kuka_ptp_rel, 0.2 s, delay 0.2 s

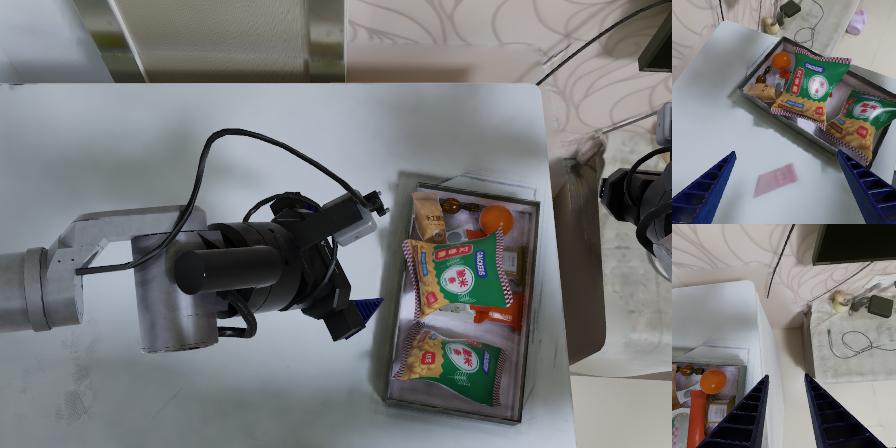R joints -38 -80 21 -105 -64 70 -51, 485 -389 159, 57 -5 -82, -10 -100 0, 38. L joints -90 58 -77 -116 73 42 65, 391 -56 168, 29 -62 -73, -91 -42 0, 103. Camera 133 -31 1027, 33 0 -94, 0 -100 0

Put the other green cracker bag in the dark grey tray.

L: PTP_REL {A1 1.61, A2 5.51, A3 0.36, A4 -4.52, A5 -1.87, A6 0.27, A7 -3.04}
L: GRIP(103.4)
